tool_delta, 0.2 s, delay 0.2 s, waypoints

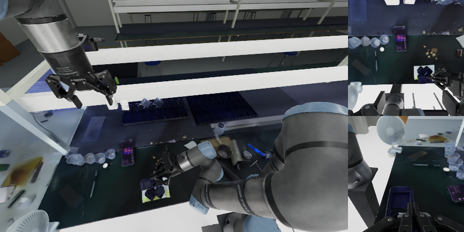R -104 657 198, -82 53 -20, -24 -1 97, 6. L -239 268 289, 0 100 -1, 99 0 15, 88. Camera 786, 0 74 67, 100 0 0

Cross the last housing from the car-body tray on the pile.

R481502521542500475494 L500500500499501500501
